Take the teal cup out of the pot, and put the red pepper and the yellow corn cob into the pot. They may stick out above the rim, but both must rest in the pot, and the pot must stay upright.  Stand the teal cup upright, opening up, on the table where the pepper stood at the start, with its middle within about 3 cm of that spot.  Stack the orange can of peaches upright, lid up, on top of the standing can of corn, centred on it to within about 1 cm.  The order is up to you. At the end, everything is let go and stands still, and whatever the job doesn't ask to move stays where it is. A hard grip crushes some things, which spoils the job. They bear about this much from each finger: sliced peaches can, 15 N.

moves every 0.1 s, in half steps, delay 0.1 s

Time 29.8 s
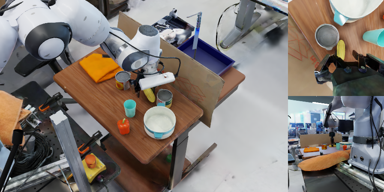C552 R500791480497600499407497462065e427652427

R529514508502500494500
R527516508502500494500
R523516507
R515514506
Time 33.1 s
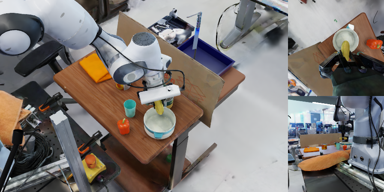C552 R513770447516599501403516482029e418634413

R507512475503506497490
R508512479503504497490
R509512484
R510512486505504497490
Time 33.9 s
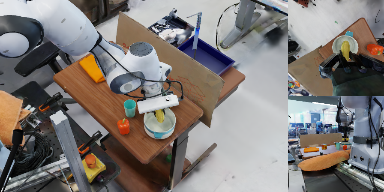C552 R513772441519598502403519485029e418634411

R510510503
R509510507
R509508507
R509508507
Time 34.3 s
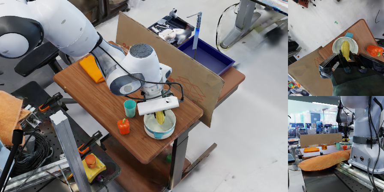C552 R513772440519598502403519485029e419634411

R509508507
R509508507
R509504507
R509502507
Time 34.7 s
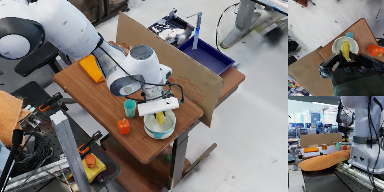C552 R514774440519598503403519486029e419634411

R507500504
hold
hold
hold
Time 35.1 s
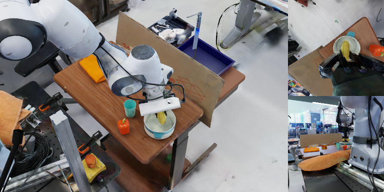C552 R515774441519598503403520486029e420635411

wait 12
R502528501
R510558503
R512562503
R521572506
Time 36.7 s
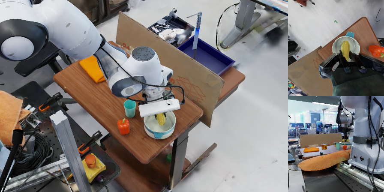C552 R514777440518598502403518485029e422636411

R531576509
R533568509502502494490
R533562509502502492490
R528540510502502492490
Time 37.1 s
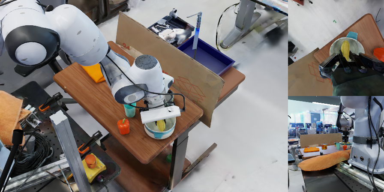C552 R515788440516599502402516485029e427643413

R524522509502502492490
R521508508502502494490
R517502505502502494490
R515500504502502494490
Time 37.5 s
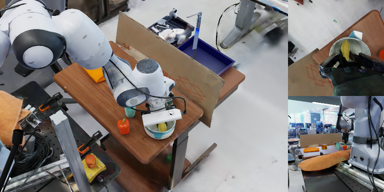C552 R517790441517599502403517485029e429646414

R512502503
R506504502501502496514
R502506501501502498510
R500504500500502500510
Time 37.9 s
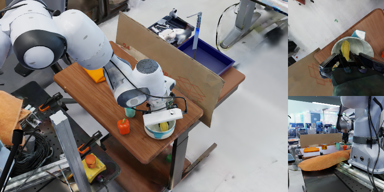C552 R518791441519598503403519486035e429646414

R500500500500502500505
hold
hold
hold
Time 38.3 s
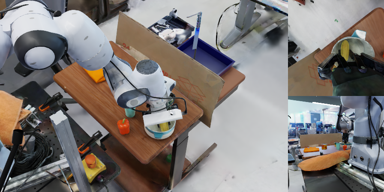C552 R518791441519598503403520487040e430647414

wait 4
R490466497
R484432498
R470398496499510504500
R449376490500520508500
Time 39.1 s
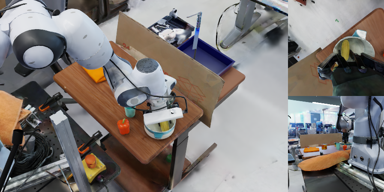C552 R519787442521598503403521487040e428645414

R417392485500532515538
R393418482501538519538
R397450481501532517535
R390474479501534517526
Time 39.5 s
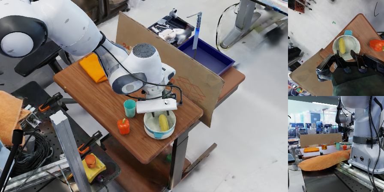C552 R511773441516599501401516504061e418634413

R386484478501538517517
R400488480500534515507
R397488481502534515500
R401486482502532515500
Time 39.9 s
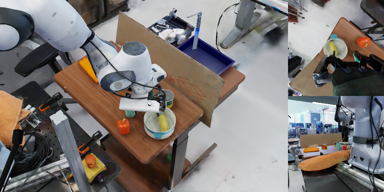C552 R499773439511599500403511521078e412629412

R405486481502532515500
R427484485501522513500
R435484488501520511500
R443484490501518511500
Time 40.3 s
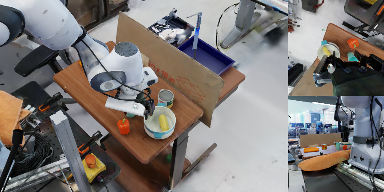C552 R491773438507600499406506534077e408627411

R445486488501516511500
R449486490500514508500
R453486491500512508500
R456486494500510508500
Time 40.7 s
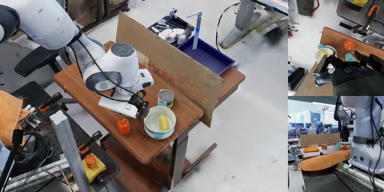C552 R485772437504600499409503542077e406625411

R458486494500508508500
R460486493500508506500
R462486493500508506500
R469486493500506506500
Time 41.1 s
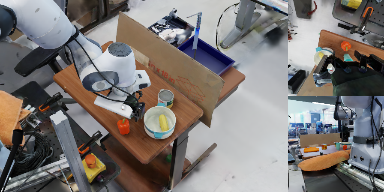C552 R482772437502600499411502546077e405624410

R474486495501504504500
R478486496
R480488496
R480488496
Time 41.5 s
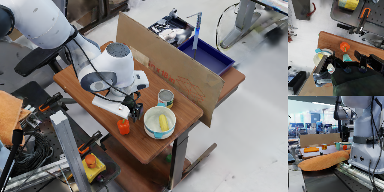C552 R481772436502600500412502548077e404623410

R482488497
R484488498
R488490499
R494494498
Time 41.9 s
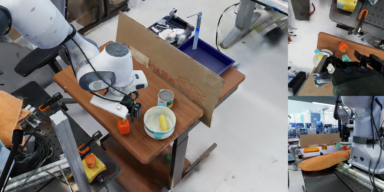C552 R479771436500600500412500548077e403623409

hold
hold
R502504501
R502504501
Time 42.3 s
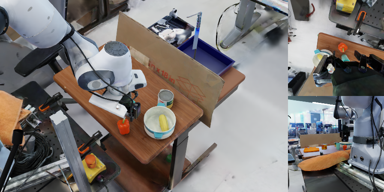C552 R478770436500600500412500548077e402622408

R504504501
R504504501
R504504501
R504504501
R504504501
R504504501
R504504501
R504502501
R504502501
R504500501
R504500501
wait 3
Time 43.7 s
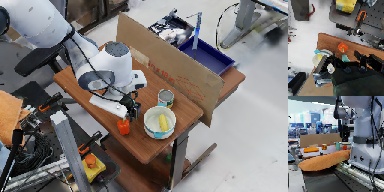C552 R478771436500600500412500548077e403623409

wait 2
R500530500
R499558502
R501576502
R503584503
R507574506
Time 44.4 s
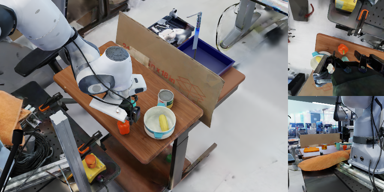C552 R477777436499600499412500548077e406625411

R509560505
R509536505
R510518503
R510506503
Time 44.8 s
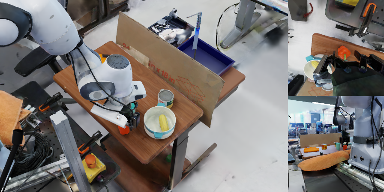C552 R477786436499600498412500548077e411630415

R507500504
R505498504
R503500503
hold
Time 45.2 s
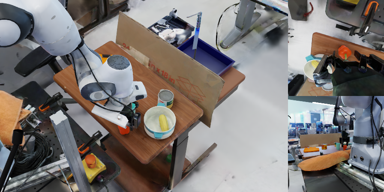C552 R478786436500600499412500548077e412630415

hold
R499500498502498501460
R496500499500498500460
R496500499500500500460
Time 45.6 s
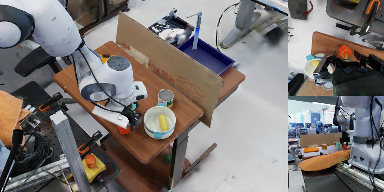C552 R479786436500600500412500547065e412630414

R496500499500500500460
R496500499500500500460
R496500499500500500460
R496502499499500502460
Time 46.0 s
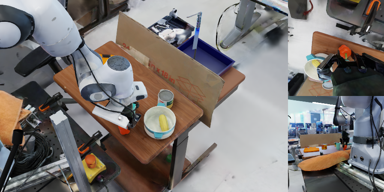C552 R479786436500600500412500547046e412630414

R496502499499500502460
R496502499
R496502499
R496502499
R496502499
R496472499499504502490
R498442499499510502490
R506402500499520502490
R519366499500530500490
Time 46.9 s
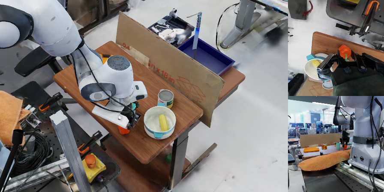C552 R479784436499600500413499549046e411629413

R548358501498538499490
R575362501498540499490
R594402500498538499490
R601442496496534499490
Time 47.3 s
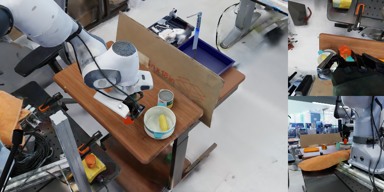C552 R487765437500600502423498564046e404624409

R597474496494530500490
R576494497493524502490
R566508500495520503490
R560514501495518503490
